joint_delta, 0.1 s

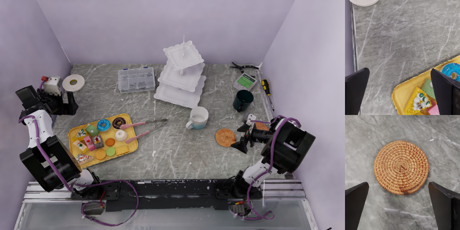R joints -38 92 45 -60 -58 -109, 231 -324 53, 40 77 -50, 88 -47 -2, 90. L joints 36 80 58 -23 33 28, 342 453 160, 80 -10 -59, -11 -99 1, 90. Camera -183 4 944, 52 -3 -86, -1 -100 2

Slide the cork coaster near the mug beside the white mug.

R496531464575504503500
